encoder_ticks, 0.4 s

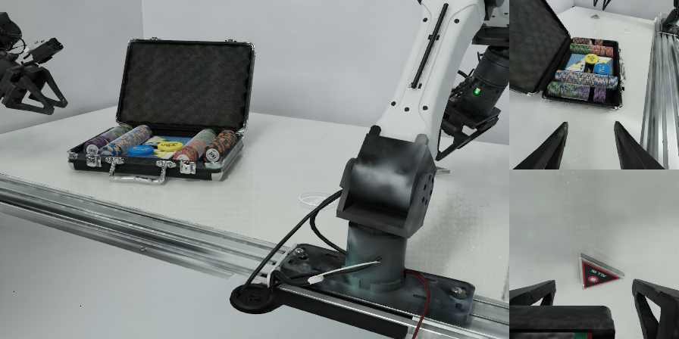R joints -9 128 103 -56 -22 -80, 466 -409 59, 18 35 -92, -95 31 -7, 80. L joints 8 51 23 -37 52 60, 187 293 113, 34 -75 -57, -91 -42 0, 61. Camera -497 -514 318, 84 44 -32, 47 -88 1
1948,3509,3214,1408,1801,1133,80,2133,2629,2306,1628,2639,2727,61

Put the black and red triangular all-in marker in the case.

1952,3545,3211,1409,1781,1143,80,2133,2629,2306,1628,2639,2727,62
